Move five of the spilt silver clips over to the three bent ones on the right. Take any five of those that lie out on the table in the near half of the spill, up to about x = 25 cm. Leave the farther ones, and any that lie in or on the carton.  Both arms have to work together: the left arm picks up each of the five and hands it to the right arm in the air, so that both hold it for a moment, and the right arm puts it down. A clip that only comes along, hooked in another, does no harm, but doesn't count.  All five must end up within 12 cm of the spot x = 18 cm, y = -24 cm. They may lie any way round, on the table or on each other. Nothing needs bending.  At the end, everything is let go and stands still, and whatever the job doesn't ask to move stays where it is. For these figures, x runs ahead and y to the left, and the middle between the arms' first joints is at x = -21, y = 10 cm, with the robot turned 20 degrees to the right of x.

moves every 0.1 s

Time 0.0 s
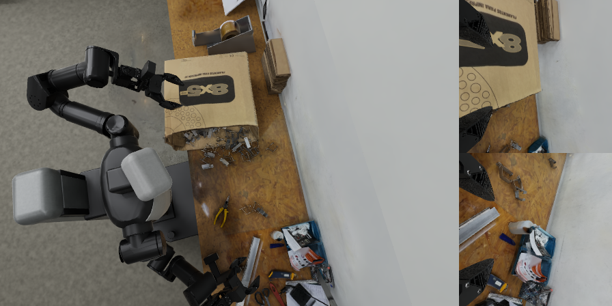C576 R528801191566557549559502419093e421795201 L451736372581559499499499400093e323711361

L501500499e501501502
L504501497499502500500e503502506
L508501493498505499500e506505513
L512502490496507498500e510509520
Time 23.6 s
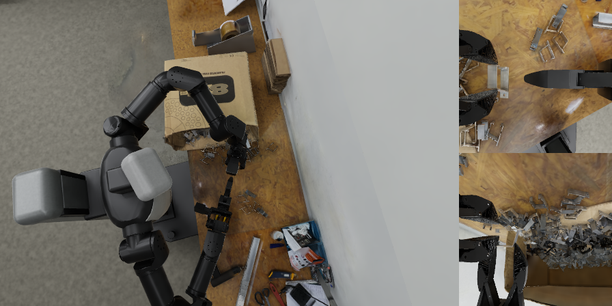C576 R500804292523544587511410542018e451756159 L504803305494596474403501526043e450709375

hold
hold
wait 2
R502505509500501500500
R504510517500502500500
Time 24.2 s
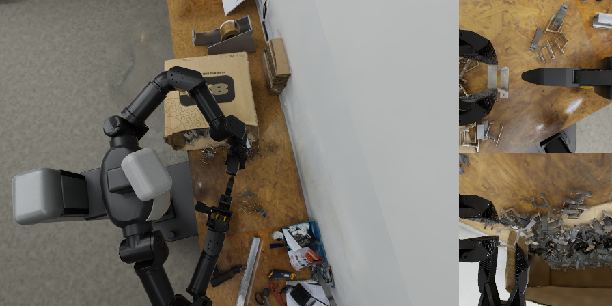C576 R502805294524544587511410542018e451758160 L504803305494596474403501526043e450709375

R503513523
R505513523499501500500
R505510518
R502507514
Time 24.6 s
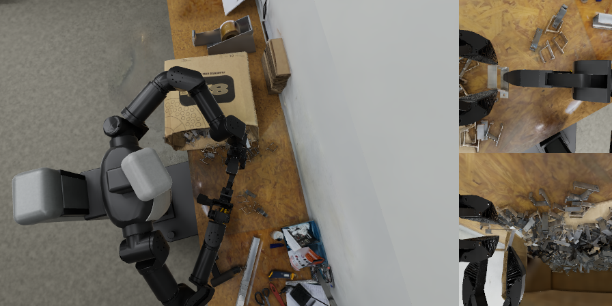C576 R503809301526544586512410543018e453766167 L504802305494596474403501526043e450709375

R501504507500500501481
R499502503500500501481
R499501501500500500488
hold
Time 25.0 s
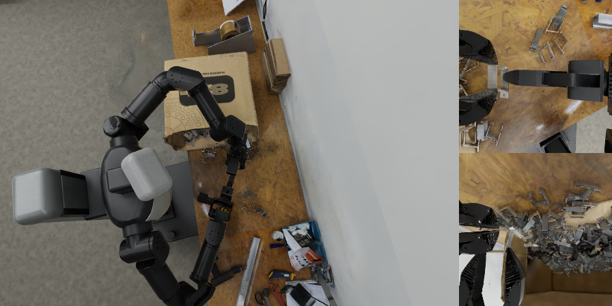C576 R504810302526545586512410543001e453767168 L504802305494596474403501526043e450708375

hold
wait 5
L500500500500500500515
L500500500500500500515
L500500500500500500513
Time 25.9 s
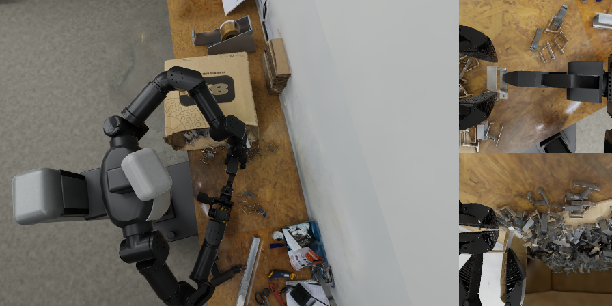C576 R503810303525544586512410543001e453767168 L504802305494596474403501526053e450708375

L500500500500500500506
hold
hold
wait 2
R501511494499500500498 L498499504501498500500
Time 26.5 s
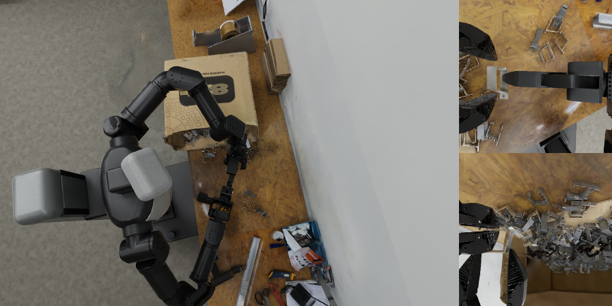C576 R503810303525544586512410542002e453767168 L504802305494596474403500525056e449708375

R501521488497500501499 L495498509503497500500
R511526467487501504499 L490507514505493500461
R520520452478500507498 L486517517507491499461
R530512443474500506498 L479527520509489500469
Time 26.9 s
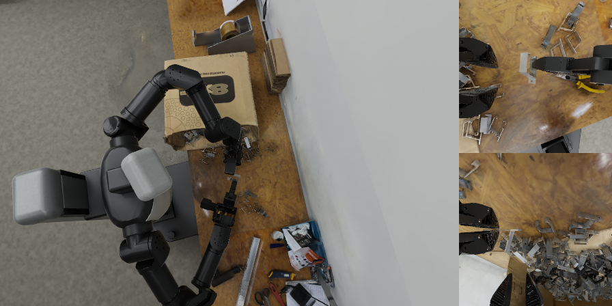C576 R507820288520564574518423562002e456762165 L500806311498598481401500514025e448708376

R533509442473500506499 L476531521509488500487
R532510441473500506498 L474533521510488500495
R533510441473500506499e518495510 L474533521510488501500
R531512440473501507498e520500516 L479530515508490501500
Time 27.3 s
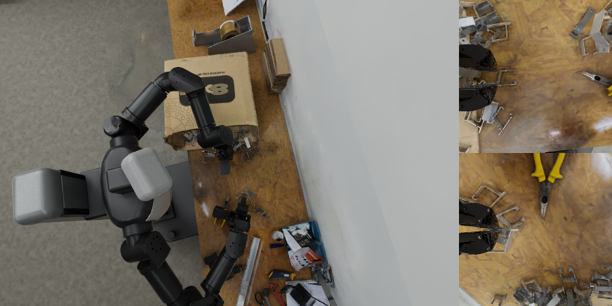C576 R518826263511590542523457587002e463756167 L492819320500600495400500496017e449713376

R532510443474501507498 L482527512506492500500
R530510445475500507498 L488522507504495500500
R528511448475501507498 L491519504502497501500
R521514462482501505498 L497511502
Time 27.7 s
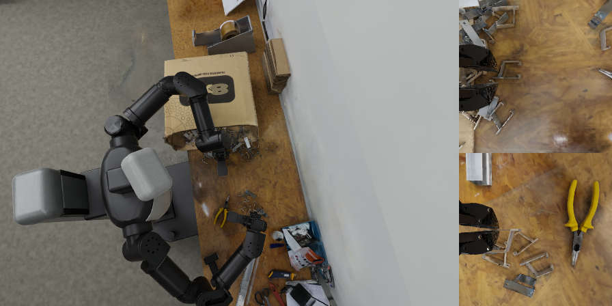C576 R528831241502600508526492596002e472756175 L487827322501600500401501490017e451719376

R514516477489500503498 L499504501e502497497
R506511487494500502498 Le502495497
R502503496 L502500503
L501501503
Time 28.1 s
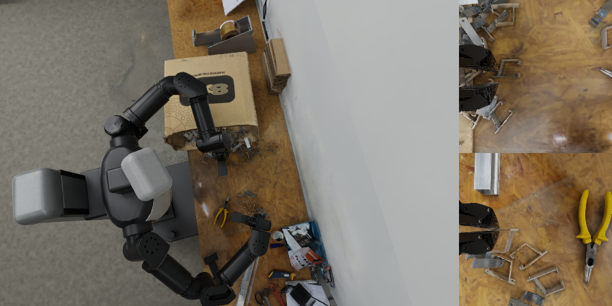C576 R531834237500600500526500597002e474756179 L487827322500600500401500489017e451719375

L501501502
hold
hold
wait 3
R500512500 L500513500501500500500
